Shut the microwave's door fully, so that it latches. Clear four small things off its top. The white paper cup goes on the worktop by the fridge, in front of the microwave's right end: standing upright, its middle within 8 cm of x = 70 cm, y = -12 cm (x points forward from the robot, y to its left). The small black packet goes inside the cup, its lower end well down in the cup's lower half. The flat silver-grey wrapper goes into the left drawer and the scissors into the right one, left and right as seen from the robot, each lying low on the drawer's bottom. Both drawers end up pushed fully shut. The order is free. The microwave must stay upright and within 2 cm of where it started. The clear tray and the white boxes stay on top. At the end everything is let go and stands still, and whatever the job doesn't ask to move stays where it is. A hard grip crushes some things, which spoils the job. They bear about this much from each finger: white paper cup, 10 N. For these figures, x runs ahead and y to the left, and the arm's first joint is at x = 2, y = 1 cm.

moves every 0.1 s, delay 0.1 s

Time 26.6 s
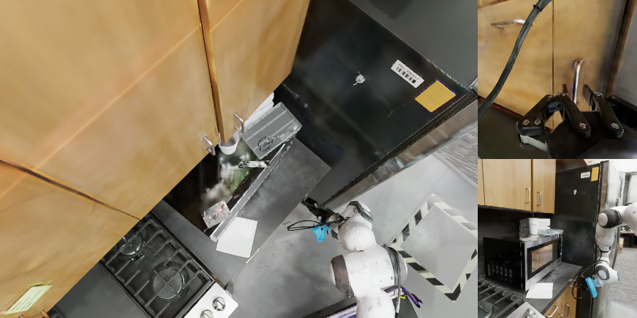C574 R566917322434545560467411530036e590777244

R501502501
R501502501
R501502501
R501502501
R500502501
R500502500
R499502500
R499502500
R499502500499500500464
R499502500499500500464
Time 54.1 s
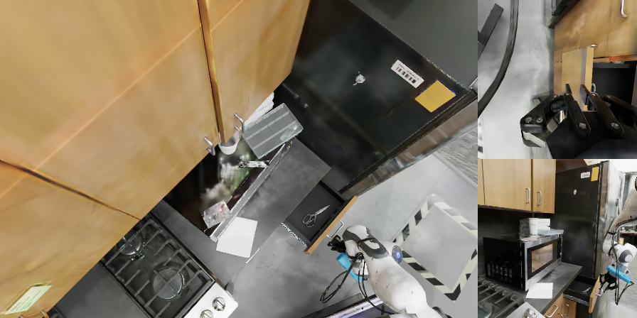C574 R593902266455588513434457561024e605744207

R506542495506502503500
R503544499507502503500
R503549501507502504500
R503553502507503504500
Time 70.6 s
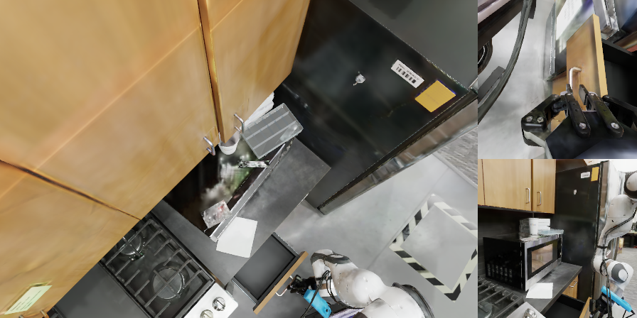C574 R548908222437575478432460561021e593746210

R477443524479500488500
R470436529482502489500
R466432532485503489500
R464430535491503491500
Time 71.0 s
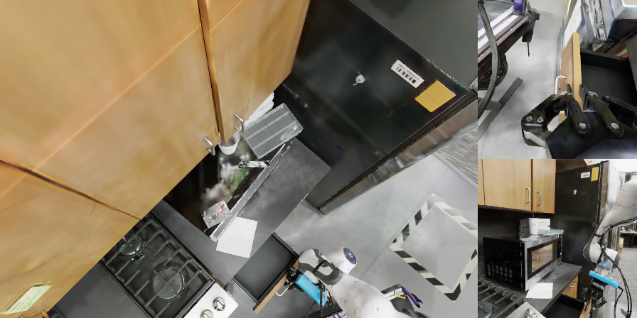C574 R542892227447576462426480564021e595741195

R463429536495502492500
R463429537499502493500
R463429537501502494500
R463429537502502494500
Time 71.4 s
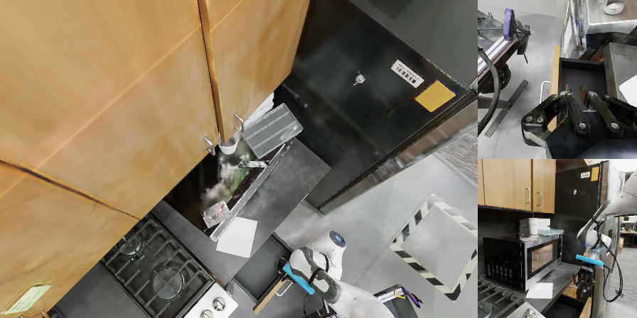C574 R533873236454579460424488564021e597738183

R463429536502501495500
R463429537502501495500
R462429537502501495500
R462429538502501495500
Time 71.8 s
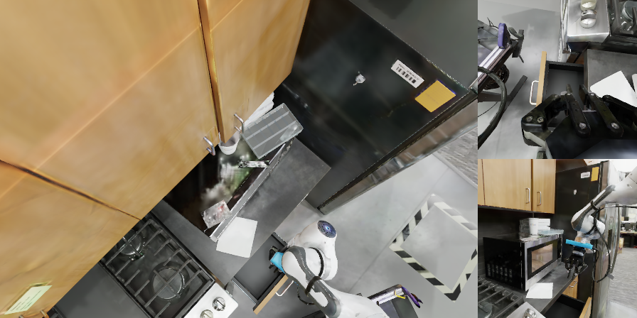C574 R524855245459584463423490563021e598738177

R461429538501501495500
R461430539501501495500
R461431540501501495500
R459433542502502495500
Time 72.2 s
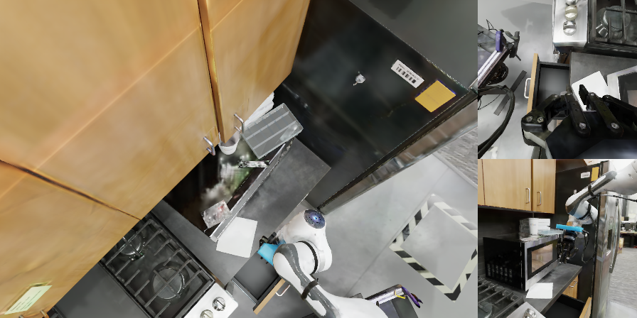C574 R515835253465588468422492563021e597738177

R458436545502503495500
R455439548504505493500
R454441551505507492500
R453448553508511491500
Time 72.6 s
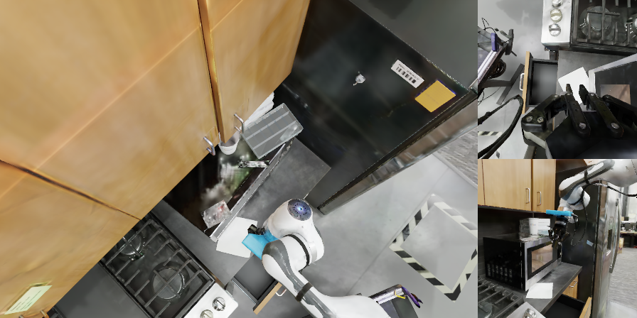C574 R505817264471593476424493564021e595739183

R452453555510514491500
R455464553511516491500
R459474549511517492500
R468484538507514495500
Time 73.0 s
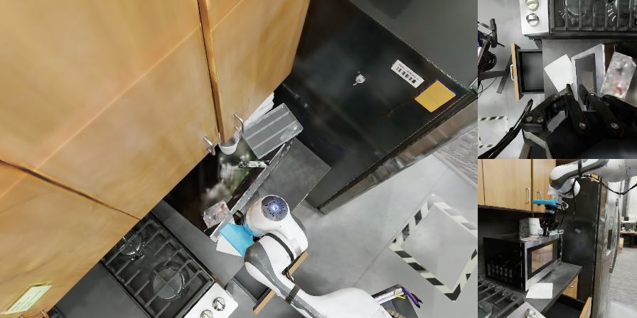C574 R495805276480598494432491573021e591740192

R472489535506513497500
R476492533506512497500
R477492531506511497500
R478493527505510498500
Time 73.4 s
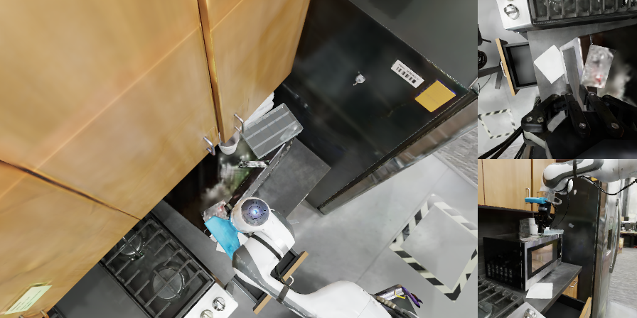C574 R489802283486599505440487579021e588743198

R482496521502507500500
R485497519501506500500
R488498518501506500500
R488498517501506499500
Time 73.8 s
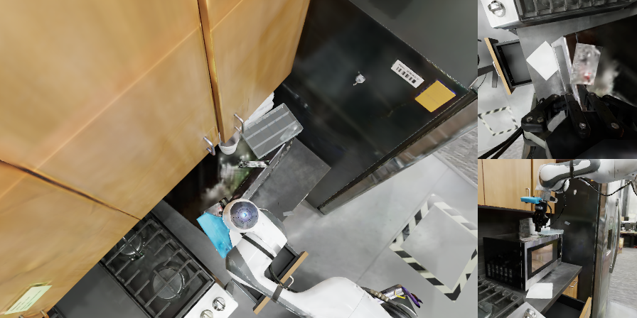C574 R486801286488599511444484581021e585744201

R487498516501506499500
R487498515501506498500
R487499516501506499500
R490500514500505499500
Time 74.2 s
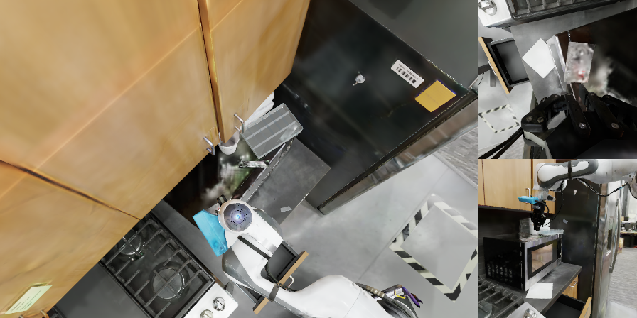C574 R484799288490598515446482582021e584745203

R492502512499504500500
R494502511498503500500
R495502510
R495502509
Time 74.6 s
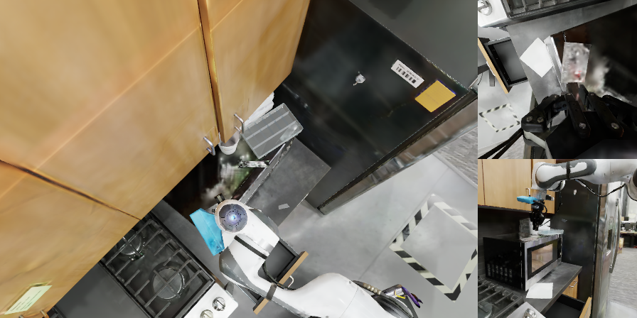C574 R483799289491598516447482583021e582746204

R495503508
R496503508
R497502506
R498500503
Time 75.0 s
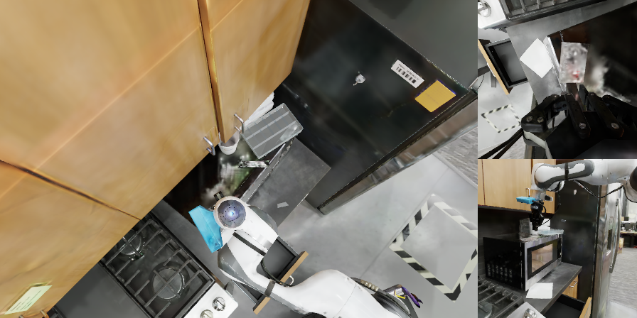C574 R482800291491599514449483584021e581747206

hold
R500498499
R501498498
R502499499
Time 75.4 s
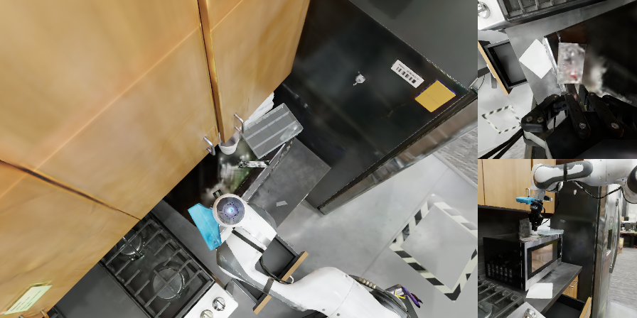C574 R481800292491599514449483584021e580748207

R502500499
R502500499
R502500499
R502500499
R502500499
R502500499
R494509497497500498540
R486518494494501496540
R478525494492501495540
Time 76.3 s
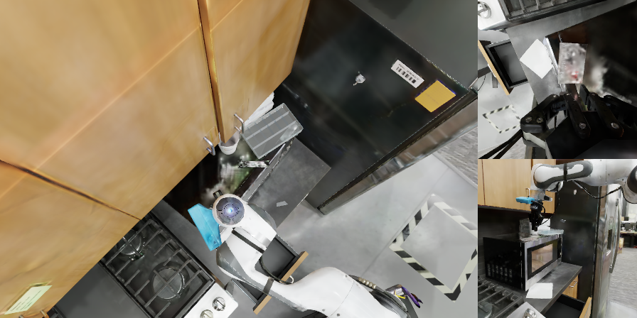C574 R482801290493599512449486585033e579749208

R472528497491501496540
R473524502492501497540
R478522505494501499539
R483518506496501499530
